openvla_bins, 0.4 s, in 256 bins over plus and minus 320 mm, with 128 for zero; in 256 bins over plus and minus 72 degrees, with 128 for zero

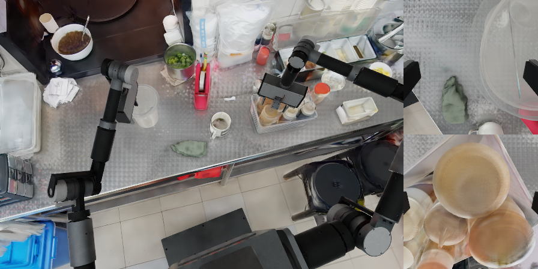R 285 -112 1066, 0 37 93, -93 -35 14, 81. L -259 -82 1026, 1 36 93, 10 -93 36, 70. Base. Camera 1157, 0 -36 -93

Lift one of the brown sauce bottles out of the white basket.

128 128 128 128 128 128 254 127 127 125 129 127 128 254 128 128 128
